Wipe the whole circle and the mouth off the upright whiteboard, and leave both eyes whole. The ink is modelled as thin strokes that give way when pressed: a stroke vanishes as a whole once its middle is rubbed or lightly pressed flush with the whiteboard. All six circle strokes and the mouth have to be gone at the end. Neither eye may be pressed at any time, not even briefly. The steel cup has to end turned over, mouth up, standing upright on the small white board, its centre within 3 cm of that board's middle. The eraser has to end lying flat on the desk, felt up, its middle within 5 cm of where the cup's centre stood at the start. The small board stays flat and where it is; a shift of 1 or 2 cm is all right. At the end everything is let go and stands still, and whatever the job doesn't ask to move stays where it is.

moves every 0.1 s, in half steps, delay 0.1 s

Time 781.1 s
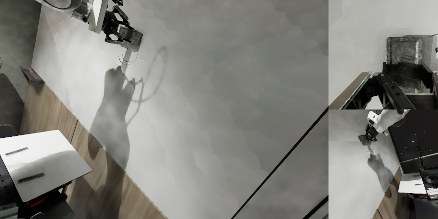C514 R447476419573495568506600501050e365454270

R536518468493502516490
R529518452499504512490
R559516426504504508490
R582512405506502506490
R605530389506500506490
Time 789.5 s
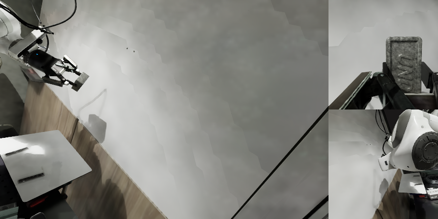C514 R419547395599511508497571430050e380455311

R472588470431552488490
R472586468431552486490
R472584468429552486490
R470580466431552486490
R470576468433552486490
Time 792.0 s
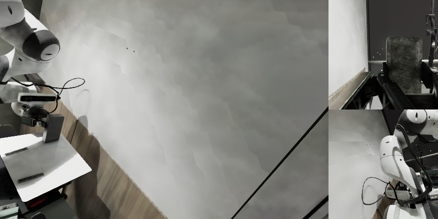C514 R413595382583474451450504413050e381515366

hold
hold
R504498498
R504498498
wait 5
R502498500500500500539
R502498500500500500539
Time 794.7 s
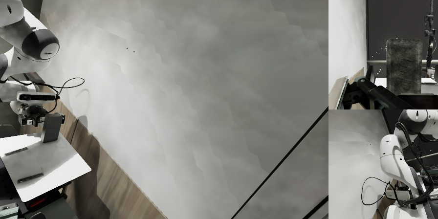C514 R412593382584476451450503414089e383509363

R503374492523506547500
R509358477530510556500
R530374440536516562500
R550394407540520562500
R572438369540524556500
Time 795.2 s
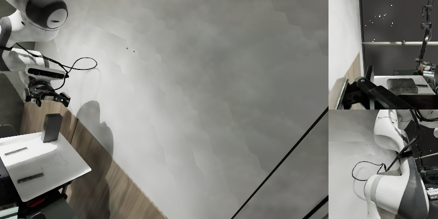C514 R412571381581512443442501418089e390482348

R586474344537528550500
R588518336532530538500
R584546338528530530500
R575572349523528523500
R569588357519528517500
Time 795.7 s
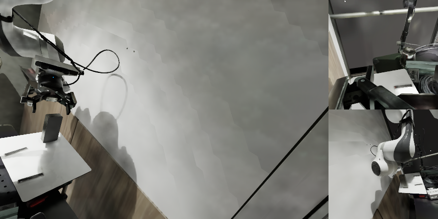C514 R429573354563540434427501431089e396459321

R566596366517530515500
R564600372519532513500
R567600382521532511500
R571598387521532509500
R564586404518528505500
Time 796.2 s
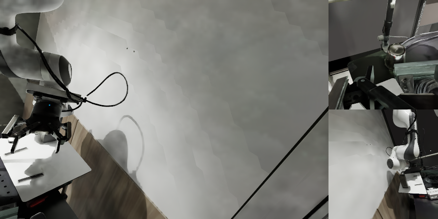C514 R441592328545550426415498447089e401456314

R555578418516524505500
R539562445514518503500
R528550466512514501500
R517534487508510499500
R510522501508506499500
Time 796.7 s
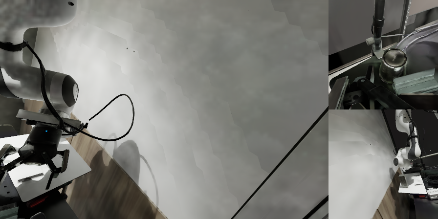C514 R449601314535555424410498457089e407457312

R509516509506502500500
R509514513506502498500
R509512511506502498500
R509512511506502498500
R509510509
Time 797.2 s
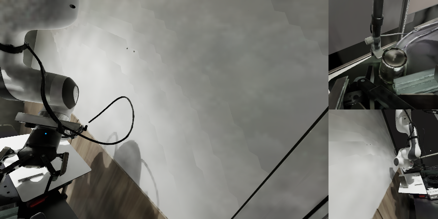C514 R449602314535556425410499457089e409458313

R506508508
R504504506
R502502504
hold
hold
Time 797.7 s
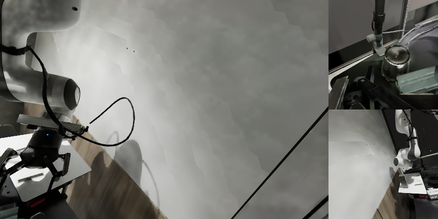C514 R450603315534557425409500458089e410458313

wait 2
R505510490
R511520479
R518540461
R521558445
R520566435
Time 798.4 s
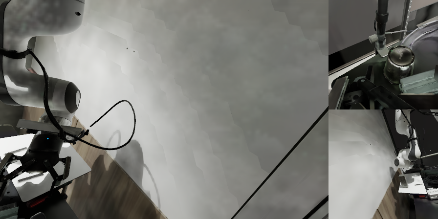C514 R453607312536557426410501457089e413460314

R516566435
R512558443
R511550453
R508538465
R508528473
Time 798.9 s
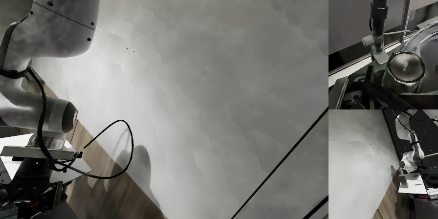C514 R457618301535556425409500458089e422465317

R505516488
R504508496
hold
hold
hold
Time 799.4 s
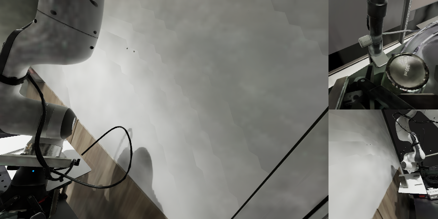C514 R457619299535556425409500458089e425467317

hold
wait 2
R500498498500500500460
R500498498500500500460
R498498500500500500460
R498498500500500500460
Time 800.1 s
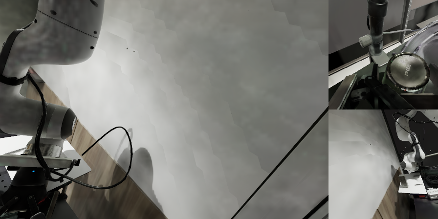C514 R457620299535557425409500458066e425467317

R498498500500500500460
R498498500500500500460
R498498500500500500460
R498498500500500500460
hold
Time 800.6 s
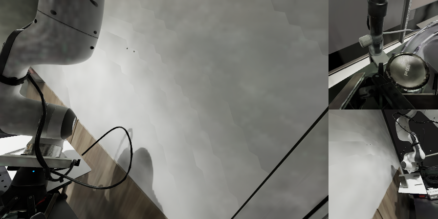C514 R457620299535557425409500458061e424466316

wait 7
R500480500
R500462498
R502430498
R504400496
R506384500502498504490
R506374502502498504490
R496392528513494511490
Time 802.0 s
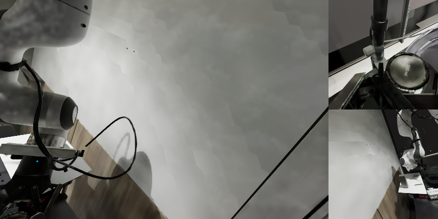C514 R458610300534559426409501459061e416460311

R483412555523492519490
R472436596538488528490
R463452621548484535490
R460460637555482539490
R457464643557480541490
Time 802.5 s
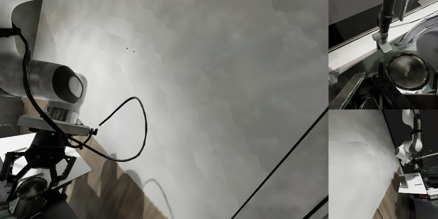C514 R453598318524580445411496455061e396451296

R456472637559480540490
R456480629561480542490
R459492611561482542490
R460500597559482540490
R461508581559482538490
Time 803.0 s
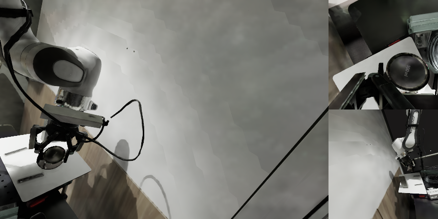C514 R446596341506597479416493446061e388450289

R458512573557482539490
R458518565559482538490
R458524561559482538490
R462530559559480538490
R463536556559480538490
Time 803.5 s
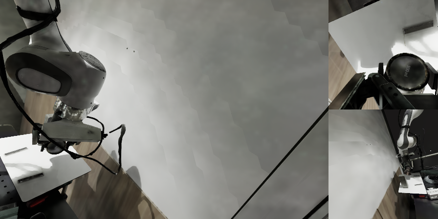C514 R436598355478595521423496436061e393450288

R469540554554482535490
R476538558552482535490
R491540553542484525490
R501544546531486518490
R508546536519490511490
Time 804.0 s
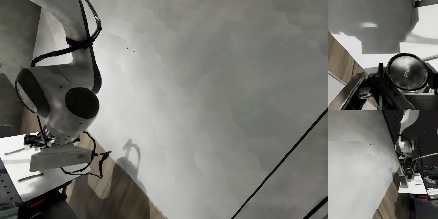C514 R428604361458579545428501431061e401452298

R512546527512492507490
R513538523508496503490
R513532521508496503490
R513520521506496502490
R511512521506496502490
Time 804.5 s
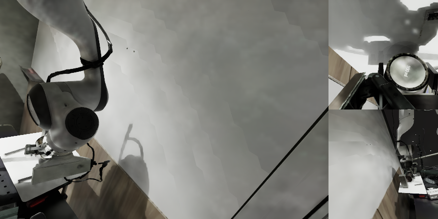C514 R428611361456578545429501429061e406456309

R509504521508498501490
R507500522508498501490
R505500520508498501490
R505500520508498501490
R505502516506498502490
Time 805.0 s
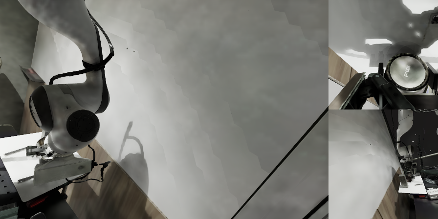C514 R429611363456577547430503429061e407457311

R505504510
R504504504
hold
hold
hold
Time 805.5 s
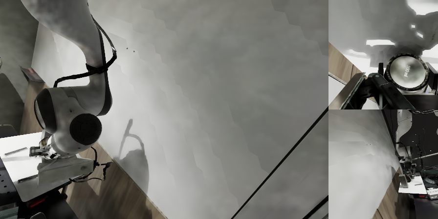C514 R430612364455576547430503428061e408457312

hold
R498496500
R498496500
R498496500
R498496500
R498496500
R498496500
R498496500500500500528
R498496500500500500528
R498496500500500500528
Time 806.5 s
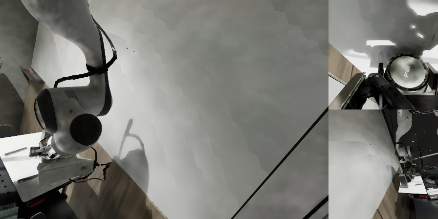C514 R430612364455576547430503428068e408458312

R498496500500500500521
R498498498500500500512
hold
R498500496
R498500496
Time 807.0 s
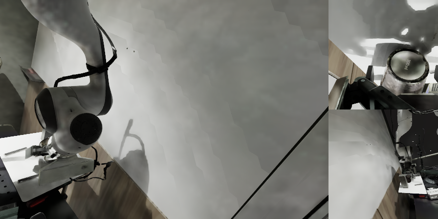C514 R430611364455576548430504428089e408457312

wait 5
R502482498
R504464498
R504428500498498502500
R502396504500496502500
R489378523504486504500
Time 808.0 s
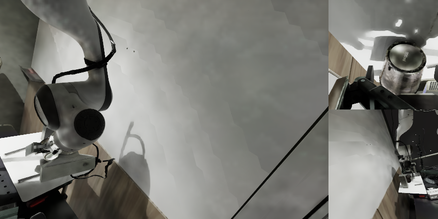C514 R430605364453576545432502426089e405455306

R473372542506478506500
R461388553508472507500
R459408557506470508500
R465438550502474508500
R473462542498478506500
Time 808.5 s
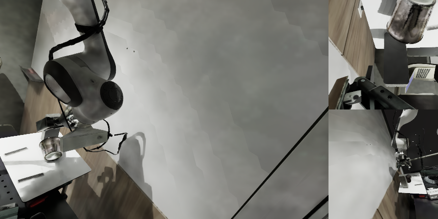C514 R425584372444571542444506417089e399451292

R484484527496486504500
R493496516494492504500
R497502508494494504500
R498504506494496502500
R501506508494496502500
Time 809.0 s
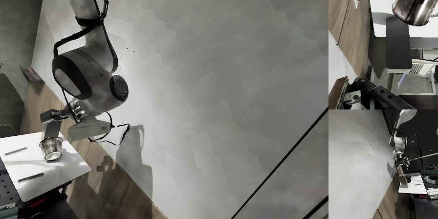C514 R423581375442571540449506414089e398451292

R501506508494498502500
R502506508
R502508506
R502508502
R502506500
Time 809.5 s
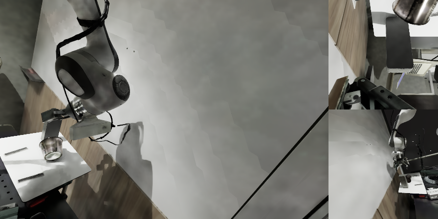C514 R423582376441571538449503414089e398451293

hold
hold
hold
R500496500
hold
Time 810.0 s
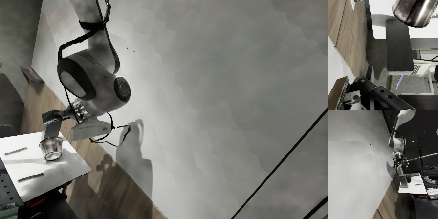C514 R423583376440571537449502414089e399451295

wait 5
R490508505502500500493
R483518509502500500493
R467536520502500500495
R456556527
R456566529
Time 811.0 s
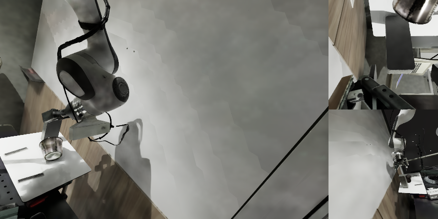C514 R420583377439570537450502414082e399451296

R461574524
R473566520
R483556515500500494500
R495542508500502494500
R502530506502502494500
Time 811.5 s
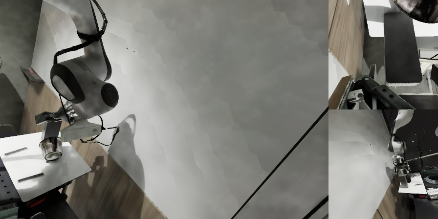C514 R412591381438569536451501413082e400453303

R506522506502502494500
R508520507502502494500
R508520507502504494500
R508520507502504494500
R504518504
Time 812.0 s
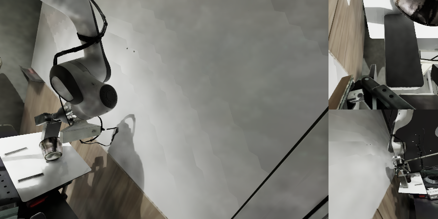C514 R413592382439570538450503414082e400453304

R502514500
R502508498
R502504498
hold
R502496498
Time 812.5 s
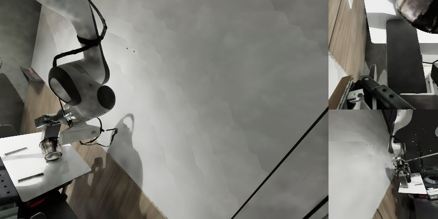C514 R413594382440571537449503414082e400454306

R500496500
R500496500
R498496500
R498496500
R498496500
R498496500
R498496500
R498496500500500500460
R498496500500500500460
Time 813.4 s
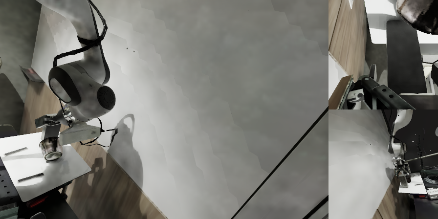C514 R413594382440571538449503414079e401454306

R500496500500500500460
R500496500500500500460
R500496500500500500460
R500498498500500500460
R500498498500500500460
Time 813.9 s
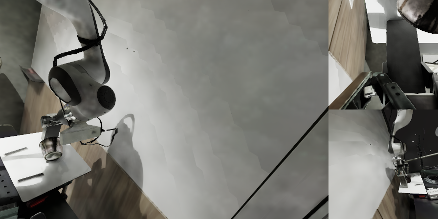C514 R413594382440571538449503414050e400453305

R500500498500500500460
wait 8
R500480498498500500490
R500462498496502498490
R500420498490506499490
R498386498488510499490
R502364494484514497490
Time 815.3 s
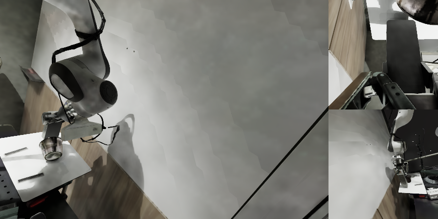C514 R414587382441573536448501414050e398452298

R501354488480518497490
R508382469472524498490
R515414453466530498490
R530458434454536497490
R539488421446542495490
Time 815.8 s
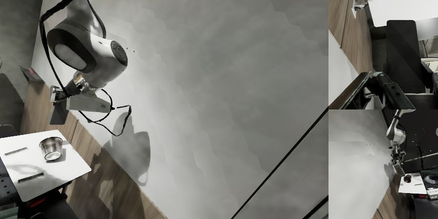C514 R419567378450581532436490424050e390450278

R549506417440546496490
R553512415437548494490
R555512414436548494490
R557512416436548494490
R559510420436548494490
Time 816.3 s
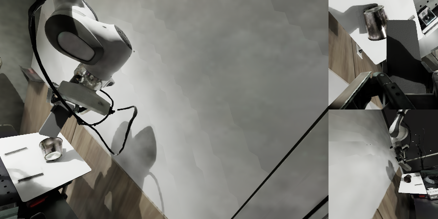C514 R430569361463592513416472454050e385450274

R561512424437548494490
R563518426438546496490
R564526430438544496490
R564536430438542496490
R564542432438542496490
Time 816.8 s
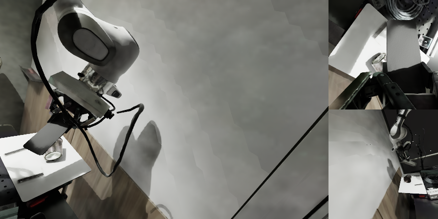C514 R441572345469595490406468492050e387450279

R567558422432546496490
R573572413428550497490
R576590407426552495490
R578604405426552495490
R576612407428550497490
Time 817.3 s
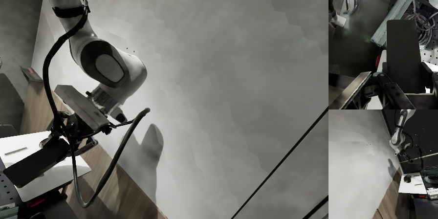C514 R452584328467588465408478533050e400452293

R574614409430548496490
R565608424440540498490
R556602436448532499490
R541600457460522501490
R532598472470514500490
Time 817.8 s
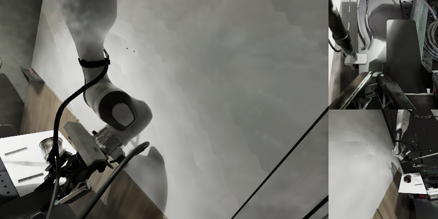C514 R461603313458575449419494559050e419461309

R525596484478508499490
R520596493486504499490
R516586497490502499490
R512578499492500499490
R510562501494502498490
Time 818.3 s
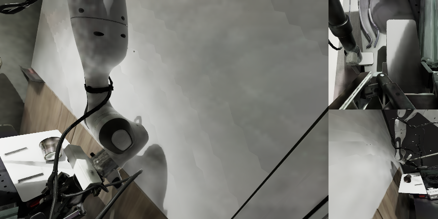C514 R462617310456572446421498561050e429470318

R508552503494502500490
R508538505
R508528505
R506522506
R504520506
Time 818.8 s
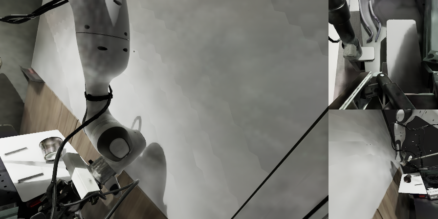C514 R463621310456571445421499561050e432473321

R504520506
R502518504
R502514502
R500508500
hold
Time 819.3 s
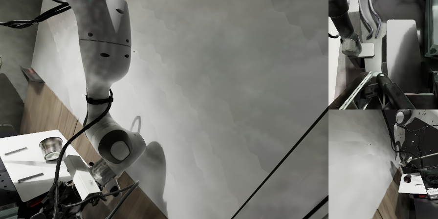C514 R464624311456570444421500562050e433475322

R498496500
R498494500
R498492500
R496492500
R496492500
R496492500
R496492500
R496492500
R496492500500500500520
R496494500500500500520
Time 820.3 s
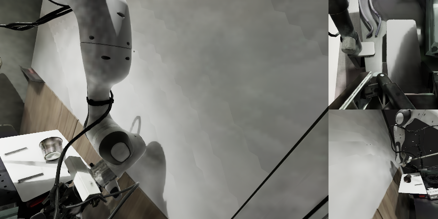C514 R464624311456570444422500562050e434476322

R496496498500500500520
R496498498500500500513
R496500498
R496502498
hold
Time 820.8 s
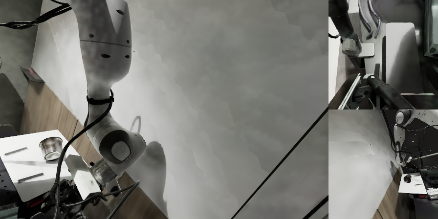C514 R464623311456570444422500562070e433475322

hold
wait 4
R502482500
R502462498
R500422496
R498386494
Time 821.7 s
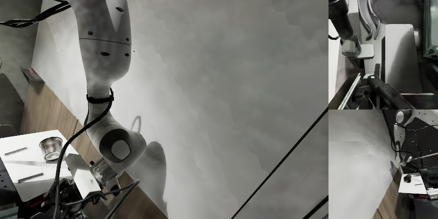C514 R463622311456570445422500562070e432474321

R488370501500488500519
R480366507500476498519
R463388520500460498516
R450410533500448500506
R439434546498434500500
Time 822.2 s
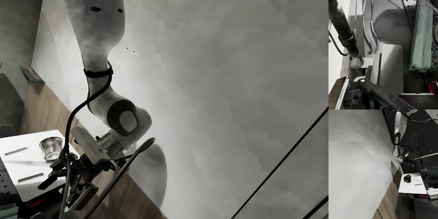C514 R460599316463571440415500553089e419462312

R433448554498426502500
R432456558498420502500
R434458560498416502500
R438458562498416502500
R442458564498418502500
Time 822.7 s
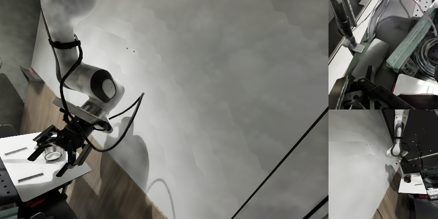C514 R445592329495571430400501509089e404455309

R446464567496422502500
R450470571494426500500
R451484587490426499500
R448496603488424497500
R449514621482428493500
